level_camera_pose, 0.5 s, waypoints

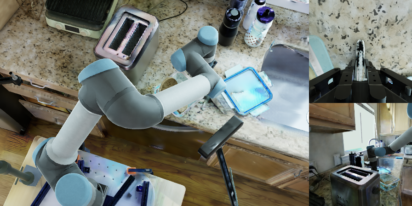R 204 1476 639, 3 99 -14, 85 5 52, 16. Camera 1508, 0 94 33, 100 0 0
R551869410503599486585505552016

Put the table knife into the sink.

R586842395521597488592485537000
